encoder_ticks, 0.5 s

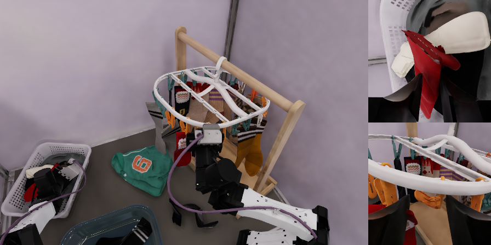R joints 46 57 59 31 65 -30, 298 -243 450, 91 -37 20, -38 -93 0, 50. L joints -2 114 73 12 -1 60, 555 326 102, 86 0 -51, -44 -49 -75, 24. Camera -121 -16 1013, 62 -24 -74, -38 -93 -1
2573,2702,2720,2395,2782,1710,50,2024,3345,2874,2182,2035,2729,24

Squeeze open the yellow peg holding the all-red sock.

2573,2702,2720,2395,2782,1710,50,2095,3192,2977,1926,2263,2697,24
